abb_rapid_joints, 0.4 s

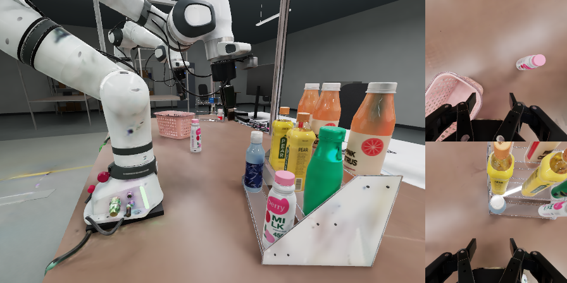R joints 1 -55 -5 -167 -9 121 20, 305 -555 277, 16 -4 -99, -31 -95 -1, 68. L joints -7 -6 -53 -124 0 128 -34, 302 60 293, 13 -6 -99, -41 -91 0, 68. Camera 19 -1100 377, 37 88 -29, 92 -38 0
T_ROB_R: MoveAbsJ [1.1,-54.6,-5.0,-167.0,-8.6,121.1,20.1], vmax, fine, tool0;
T_ROB_R: g_MoveTo 68.2;
T_ROB_L: MoveAbsJ [-7.0,-5.9,-53.0,-124.4,0.0,127.9,-33.8], vmax, fine, tool0;
T_ROB_L: g_MoveTo 68.4;

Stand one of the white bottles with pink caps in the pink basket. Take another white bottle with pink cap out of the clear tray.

T_ROB_R: MoveAbsJ [-9.6,-49.9,-16.7,-162.5,-16.5,122.4,9.3], vmax, fine, tool0;
T_ROB_R: g_MoveTo 67.8;
T_ROB_L: MoveAbsJ [-19.6,24.7,-52.0,-102.5,29.7,121.5,-56.8], vmax, fine, tool0;
T_ROB_L: g_MoveTo 67.9;
